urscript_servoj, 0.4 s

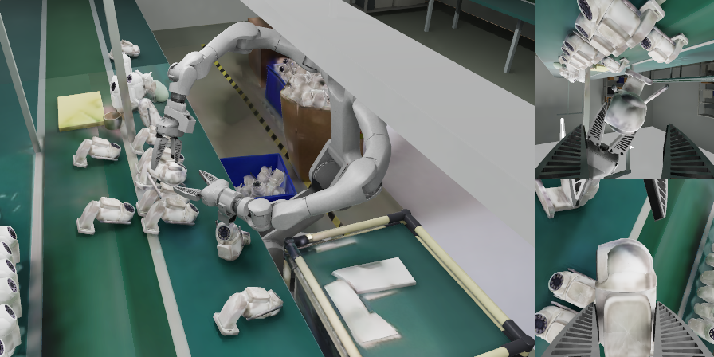R joints 29 -26 -118 -74 31 -11 54, 446 -40 295, 35 26 -90, 81 40 43, 79. L joints 24 68 86 -89 102 19 38, 383 87 296, 48 -88 -7, 88 48 -4, 107. Base. Camera 613 1499 1268, -28 -77 -56, -94 35 0
servoj([0.5116, -0.4609, -2.0609, -1.2892, 0.5427, -0.1902, 0.9377]) # right
rq_move(87) # right
servoj([0.4116, 1.1866, 1.5058, -1.5512, 1.7761, 0.3303, 0.6683]) # left
rq_move(27) # left
set_base([0.000, 0.000, 0.0000])

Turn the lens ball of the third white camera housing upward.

rq_move(174) # right
servoj([0.4075, 1.0835, 1.5058, -1.5136, 1.8661, 0.3557, 0.5775]) # left
rq_move(23) # left
set_base([0.000, 0.000, 0.0001])
